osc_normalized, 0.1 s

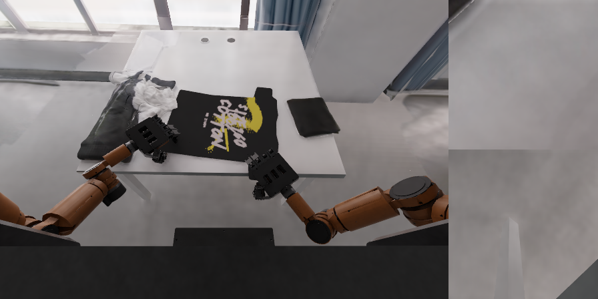R 450 -154 14, 20 -7 -98, -98 5 -21, 73, tips -96 -69 153, -119 -142 151, -96 -165 151, -37 -90 42, -19 -109 36. L 597 269 17, 9 3 -100, 98 -16 9, 71, tips -91 69 153, -116 141 151, -94 163 151, -37 91 43, -18 109 35. Base. Head 0 58. Camera 100 -1 794, 53 0 -85, 0 -100 0

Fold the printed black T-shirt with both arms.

[0.055, -0.034, 0.006, 0.000, 0.029, 0.013, 0.03, 0.000, 0.000, 0.000, 0.000, 0.000, 0.000, 0.000, 0.000, 0.000, 0.000, 0.000, 0.000, 0.000, 0.000, 0.000, 0.031, -0.028, 0.000, -0.001, 0.000, 0.005, 0.07, 0.000, 0.000, 0.000, 0.000, 0.000, 0.000, 0.000, 0.000, 0.000, 0.000, 0.000, 0.000, 0.000, 0.000, 0.000, 0.000, 0.000, 0.000, 0.000, 0.000]
